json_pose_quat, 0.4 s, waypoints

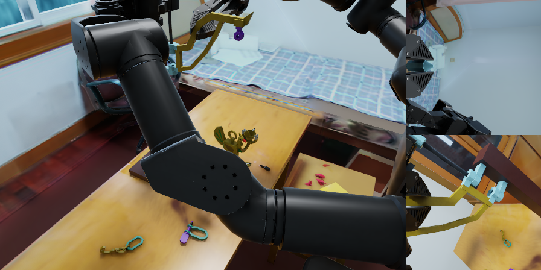R 558 -5 523, 22 87 -44, -89 -1 -46, 15. L 639 -1 583, 30 -95 -8, -95 -30 0, 18. Camera 149 592 760, 43 -66 -61, -84 -55 0
{"right": {"position": [0.558, -0.005, 0.523], "rotation": [0.489, -0.682, 0.506, 0.200], "gripper": 0.015}, "left": {"position": [0.639, -0.001, 0.583], "rotation": [0.401, 0.592, -0.436, 0.547], "gripper": 0.018}}

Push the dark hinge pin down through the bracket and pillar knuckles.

{"right": {"position": [0.557, -0.005, 0.523], "gripper": 0.000}, "left": {"position": [0.638, 0.000, 0.558], "rotation": [0.401, 0.589, -0.436, 0.550], "gripper": 0.015}}
